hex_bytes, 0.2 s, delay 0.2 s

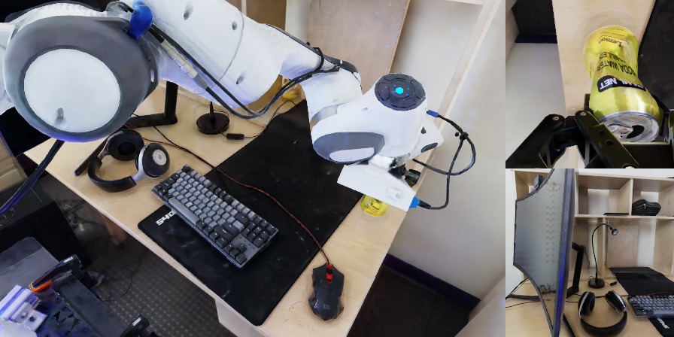R 298 523 547, 26 89 37, -81 -1 58, 55. Camera 638, -1 66 75, 100 2 0

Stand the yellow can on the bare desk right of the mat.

8208018428008008005F8
